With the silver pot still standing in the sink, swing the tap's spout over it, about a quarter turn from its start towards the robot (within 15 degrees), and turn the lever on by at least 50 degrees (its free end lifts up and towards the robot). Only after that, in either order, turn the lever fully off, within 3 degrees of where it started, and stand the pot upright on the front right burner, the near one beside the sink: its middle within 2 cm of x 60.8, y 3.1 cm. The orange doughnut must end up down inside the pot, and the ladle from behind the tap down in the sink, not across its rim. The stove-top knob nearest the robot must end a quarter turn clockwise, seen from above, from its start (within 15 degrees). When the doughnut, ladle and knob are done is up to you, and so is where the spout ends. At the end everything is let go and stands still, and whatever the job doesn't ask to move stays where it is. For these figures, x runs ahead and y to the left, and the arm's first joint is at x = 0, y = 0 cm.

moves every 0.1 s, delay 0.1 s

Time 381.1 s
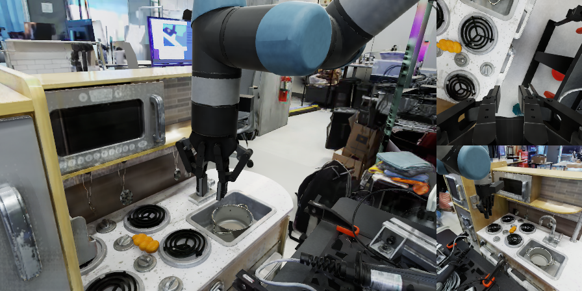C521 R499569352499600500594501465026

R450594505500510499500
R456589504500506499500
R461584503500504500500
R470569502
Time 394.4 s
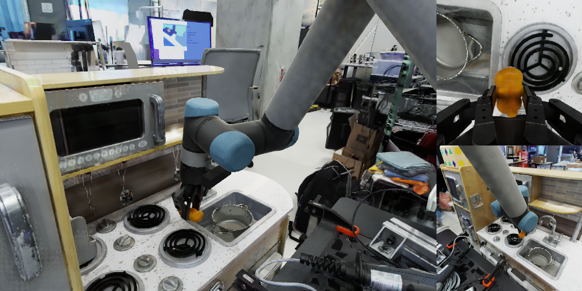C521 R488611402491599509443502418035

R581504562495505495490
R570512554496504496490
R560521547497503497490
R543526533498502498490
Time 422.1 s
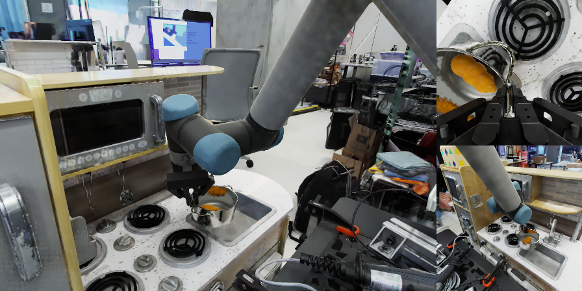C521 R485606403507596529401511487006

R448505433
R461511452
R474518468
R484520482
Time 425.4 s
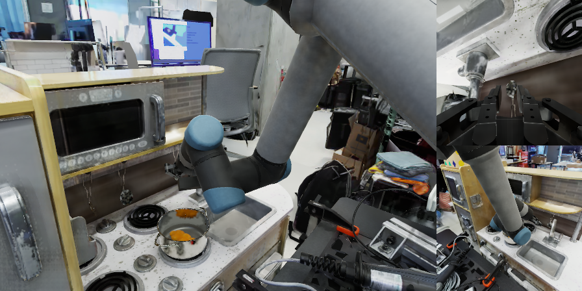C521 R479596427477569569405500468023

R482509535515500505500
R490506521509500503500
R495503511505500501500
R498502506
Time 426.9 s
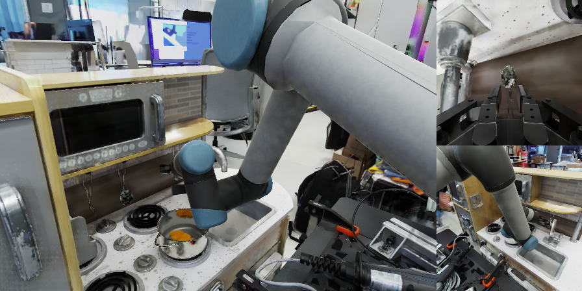C521 R471600443473551581405500468023

R489502522502501503500
R491501519
R492500518
R493500511499498503500
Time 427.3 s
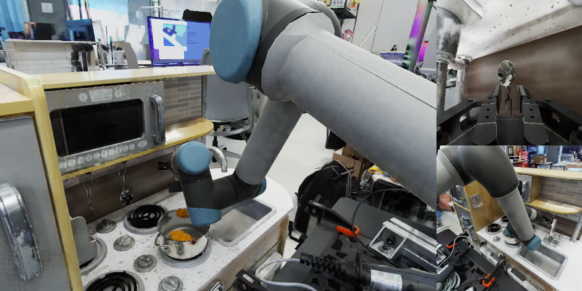C521 R469600449472549583405498469023

R492499505498496506500
R491498498496494510500
R490497494495492513500
R490496491493491515500
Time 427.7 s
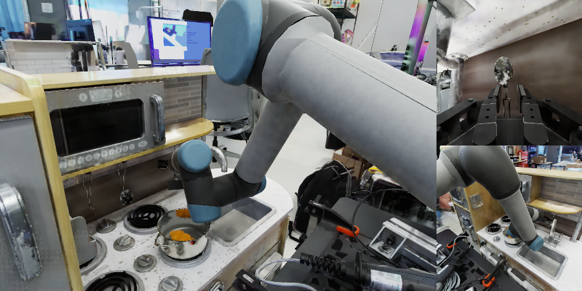C521 R467600451468548581406493467023

R490495490492491516500
R489493489492491516500
R489492489491490517500
R489491489492490518500
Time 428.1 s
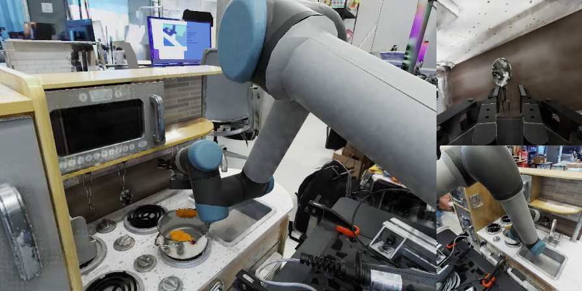C521 R465600448456548576410480461023

R489490489493489519500
R489489489496489521500
R489489489498488523500
R490490489500488525500
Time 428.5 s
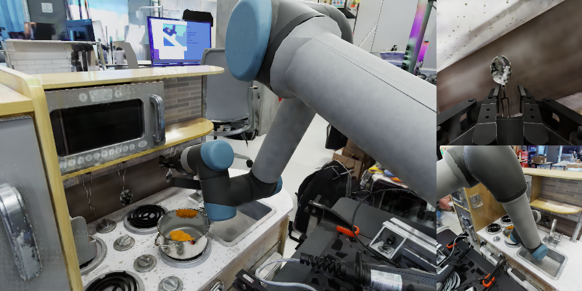C521 R462598446443544569418464455023

R490490489501487527500
R492491491502488524500
R493492492502490521500
R495495494502493515500
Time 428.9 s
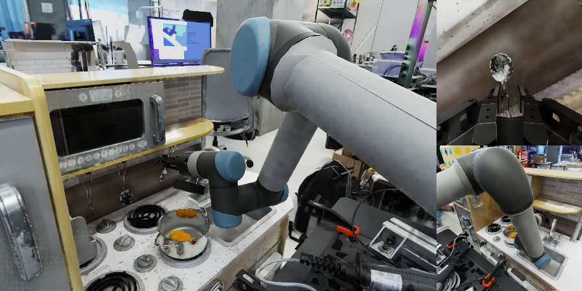C521 R460596444430531564431450448023

R497497496501495509500
R498498497500497505500
R499499498500498503500
hold
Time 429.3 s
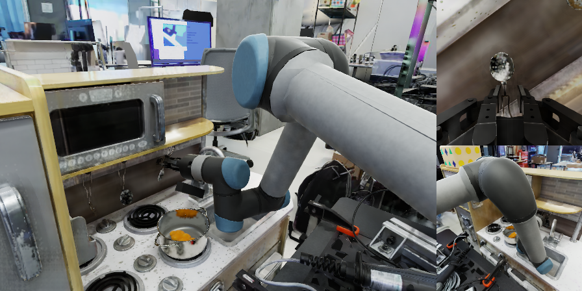C521 R459594443423522560440444443023

hold
hold
hold
hold
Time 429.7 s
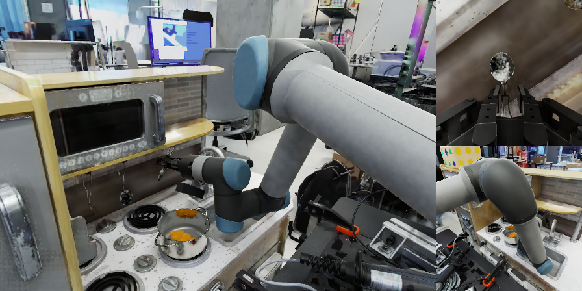C521 R459594443422521559441443443023

hold
R500500500500500499477
R500500500500500499477
R500500500500500499477
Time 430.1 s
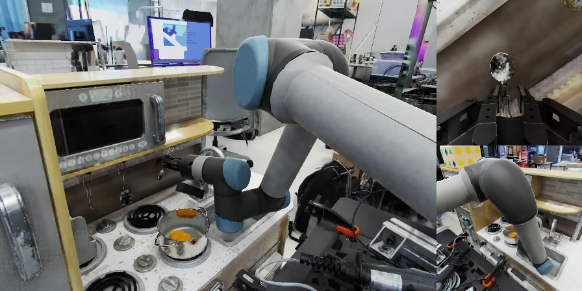C521 R459594443422521559441443443023

hold
R500499501500501500484
R500498500500500500489
R500498500500500500489
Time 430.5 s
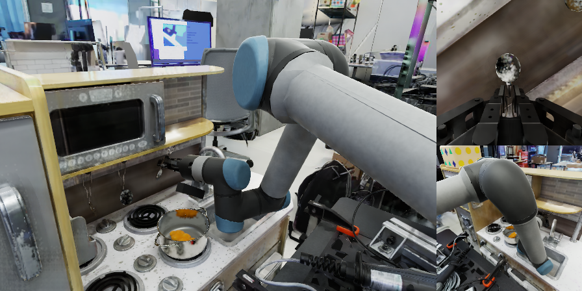C521 R459595443422521559441443443011

R500498500500500500489
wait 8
R501497502499504498490
R502494503497507497490
R504491505495511494490
R505489506493514493490
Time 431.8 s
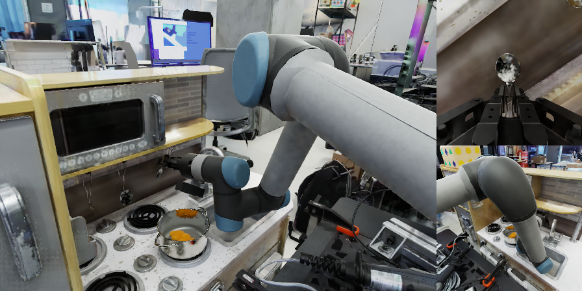C521 R459594443423522560440443444011

R506489506493514493490
R505490505494513493490
R507494501496509495490
R510497497497506497490
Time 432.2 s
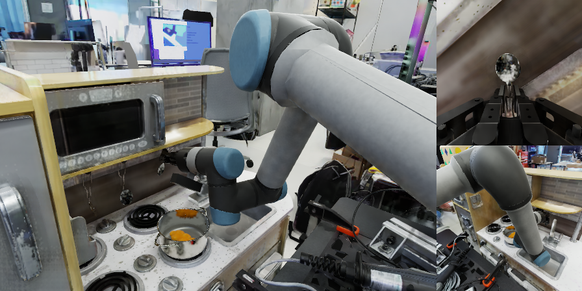C521 R460591445433530568430444455011

R512500494499503498490
R514501492
R515502490
R516503488
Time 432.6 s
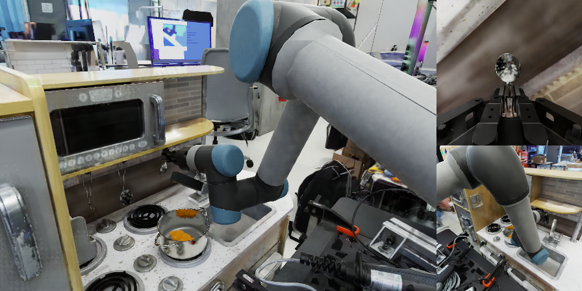C521 R463591443436532569427445459011

R516504486
R517505484
R513504487
R509503491
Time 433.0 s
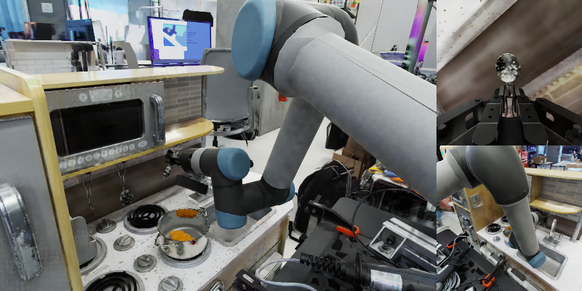C521 R466591440436533570427445459011

R506502495
R503501498
R502500499
hold
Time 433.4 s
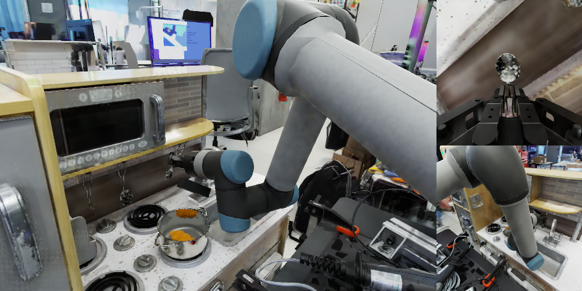C521 R468592438436533570427445459011

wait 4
R504502496497500494490
R509503492495500489490
R518506484490500478490
R525508477487500469490
R533511471483500460490
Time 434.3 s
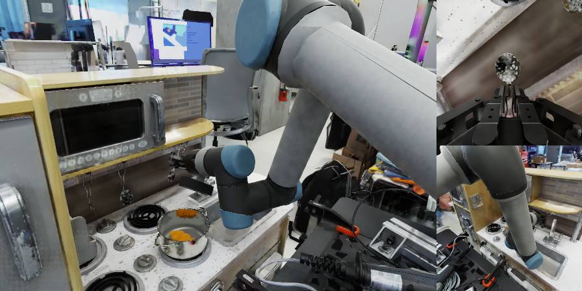C521 R470592437439540568423450461011

R538514468481500455490
R549521464475497455490
R558527462469495458490
R566533462464494461490
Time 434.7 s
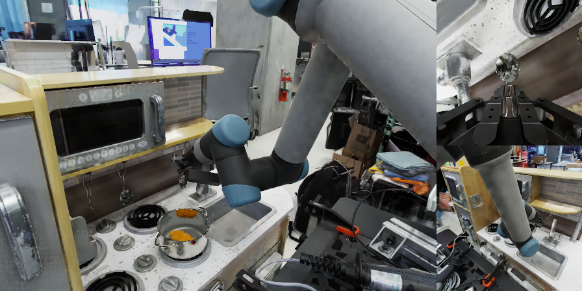C521 R479596430458569559410473467011

R572537463461494464490
R572539465459495466490
R571541467458496467490
R563543472459513477490
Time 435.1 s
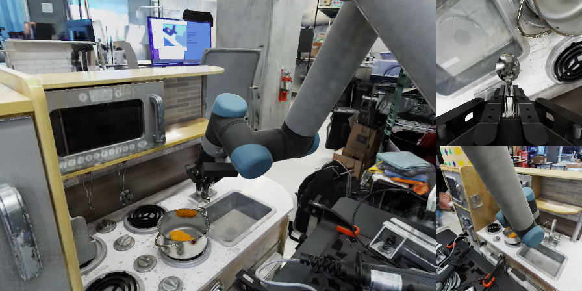C521 R494605422481593531405491469011

R556544477461531486490
R544544483465544492490
R534545487469552496490
R524549491477543497490
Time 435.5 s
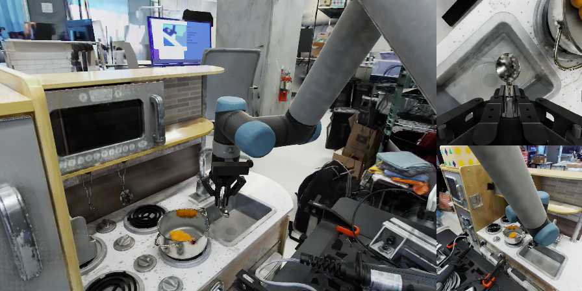C521 R508615416497600501401497489011

R517552493484531498490
R511555495491519499490
R507557496495510499490
R504550497497505500490
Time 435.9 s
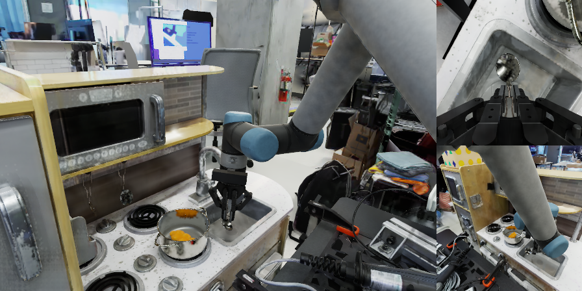C521 R513626414496599487402498519011

R502543498
R501534498
R500528499
R500520499
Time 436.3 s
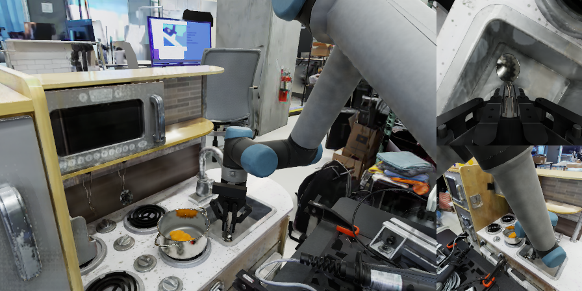C521 R513636414495599485402498522011

R500515499
R501510499
R501507499
R501506499
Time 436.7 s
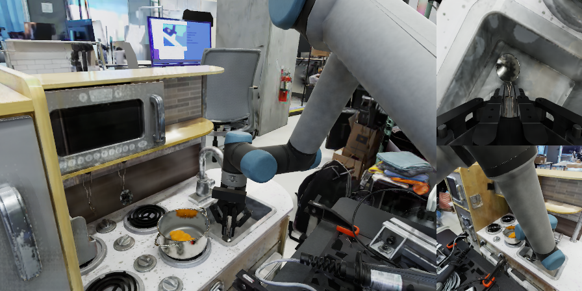C521 R513639414495599485402498522011

R500505499
R500505499
R500503499
R500502499
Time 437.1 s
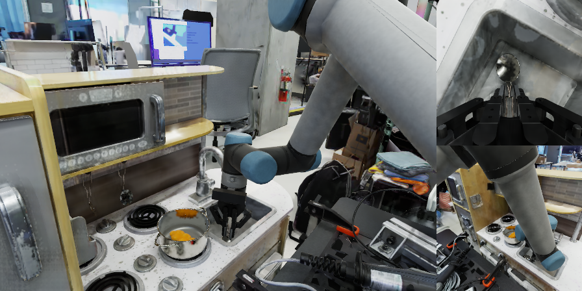C521 R514640414495599485402499522011

hold
hold
hold
hold
R500499500500500500515
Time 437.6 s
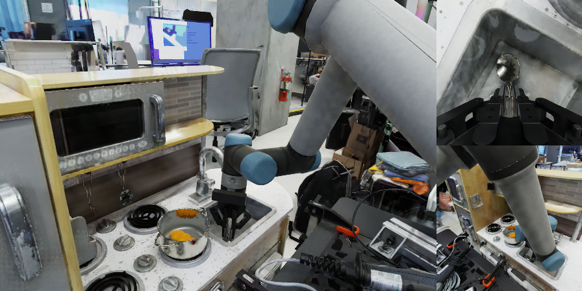C521 R514640414495599485402499522011

R500499500500500500515
R500499500500500500515
R500499500500500500515
R500487500500500500515
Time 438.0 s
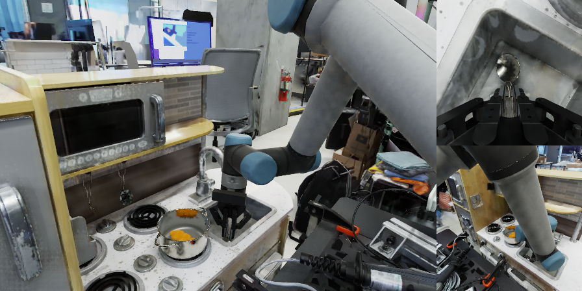C521 R514640413495599485402499522018

R500474500
R500452499
R501433498
R506416492505495499500
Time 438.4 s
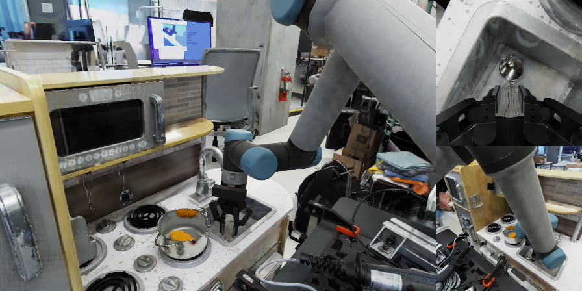C521 R514635413495599484402499522026

R511406486509490498500
R515407481512486497500
R517411477514484497500
R516428479513486497500
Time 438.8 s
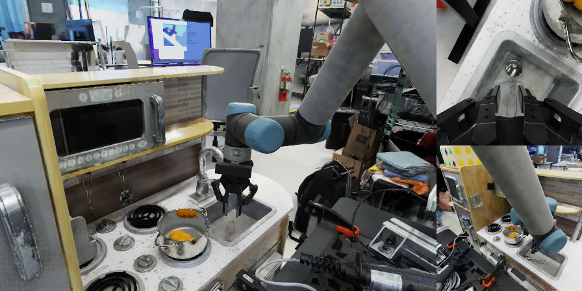C521 R516615411498599490401499516026

R514442481511488498500
R509461487508492499500
R506476492505495499500
R503486496503497500500
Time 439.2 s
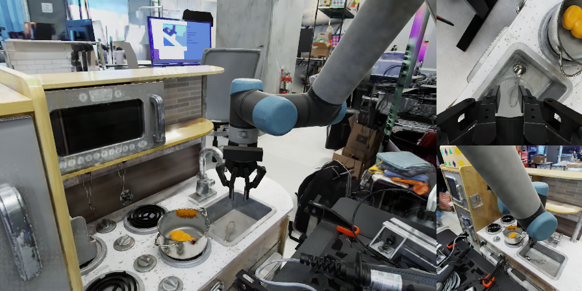C521 R519600406500600499400501506026

R501492498
R501495500
R500497500
R500498500
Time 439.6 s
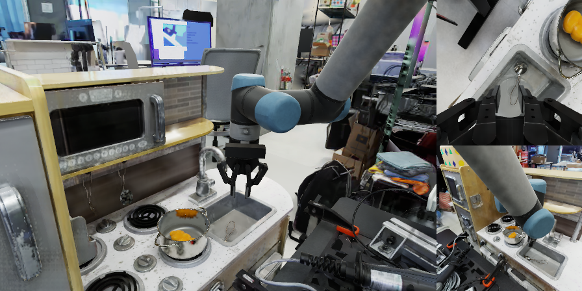C521 R519598405501600500400501504026

hold
hold
hold
hold
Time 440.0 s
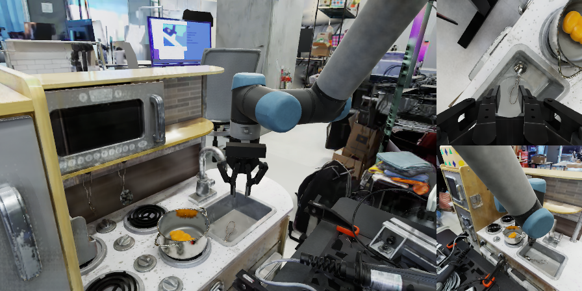C521 R519598405500600501400500504026

hold
hold
hold
hold
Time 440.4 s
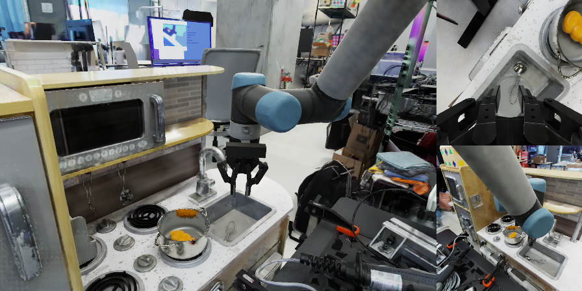C521 R519597405500600501400500504026

hold
hold
hold
hold
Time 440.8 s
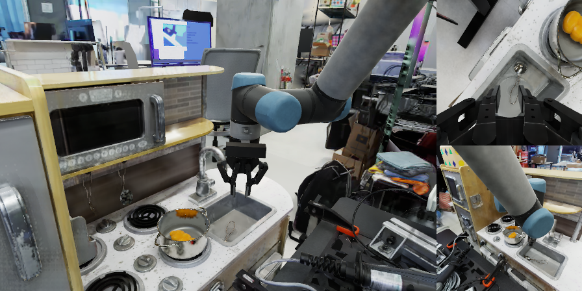C521 R519597405500600501400500504026

hold
hold
hold
hold
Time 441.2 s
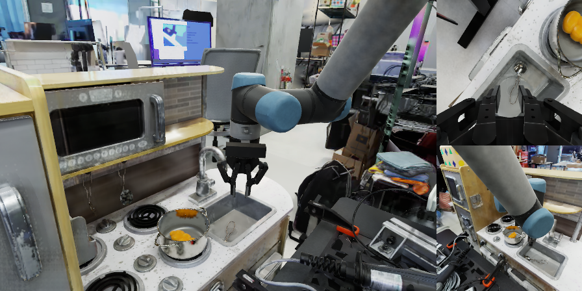C521 R519597405500600501400500504026

done
